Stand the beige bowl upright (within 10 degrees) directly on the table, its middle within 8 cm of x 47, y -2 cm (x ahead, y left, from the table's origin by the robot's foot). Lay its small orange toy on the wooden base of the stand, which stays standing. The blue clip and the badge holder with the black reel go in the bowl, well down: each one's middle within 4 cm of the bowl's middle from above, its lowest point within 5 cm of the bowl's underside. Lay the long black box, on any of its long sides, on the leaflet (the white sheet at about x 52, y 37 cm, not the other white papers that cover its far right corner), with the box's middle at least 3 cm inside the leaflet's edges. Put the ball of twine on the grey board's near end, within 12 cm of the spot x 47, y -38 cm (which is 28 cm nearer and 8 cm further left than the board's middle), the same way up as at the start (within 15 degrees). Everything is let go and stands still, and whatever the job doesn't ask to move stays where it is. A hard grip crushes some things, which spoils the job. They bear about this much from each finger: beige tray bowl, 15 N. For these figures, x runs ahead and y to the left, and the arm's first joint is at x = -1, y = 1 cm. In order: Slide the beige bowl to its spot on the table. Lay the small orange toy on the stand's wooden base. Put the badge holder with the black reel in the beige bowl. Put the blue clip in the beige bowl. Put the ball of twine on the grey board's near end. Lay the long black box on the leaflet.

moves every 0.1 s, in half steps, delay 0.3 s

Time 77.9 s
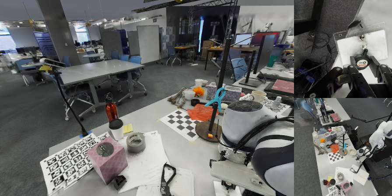C528 R571634310510599496414510551031e611474268

hold
hold
hold
hold
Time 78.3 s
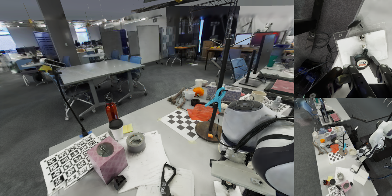C528 R571634311510599496414510551031e611474268

hold
R504474499
R509448498501500496490
R513418500
R518396501
R529406515499496502490
R540424526498492506490
R565458554500486508490
